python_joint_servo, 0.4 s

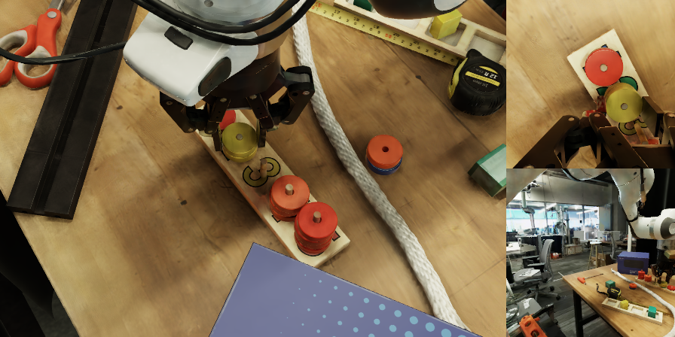R joints -11 49 4 -84 -3 133 -61, 709 -100 38, 0 0 -100, -81 58 0, 36. Camera 911 149 571, -31 -35 -88, -75 66 0
arm.servo_j([-0.198, 0.855, 0.069, -1.469, -0.053, 2.318, -1.066])
arm.gripper.move(0.036)

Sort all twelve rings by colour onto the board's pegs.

arm.servo_j([-0.198, 0.845, 0.070, -1.468, -0.053, 2.308, -1.066])
arm.gripper.move(0.057)
